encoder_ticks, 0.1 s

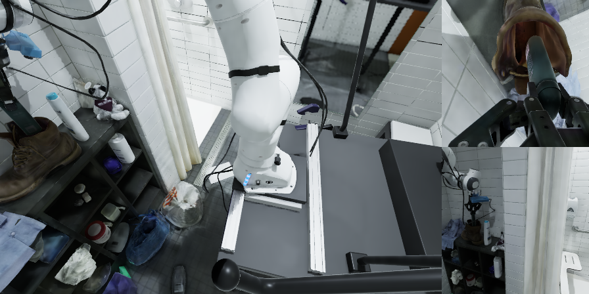R joints -14 25 21 -93 9 126 -56, 707 93 567, 14 26 -95, -83 56 3, 25. Camera 14 428 997, 14 -59 -80, -97 -23 0
1887,2331,2282,989,2149,3477,1408,25

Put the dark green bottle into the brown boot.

1892,2352,2275,934,2144,3565,1419,0
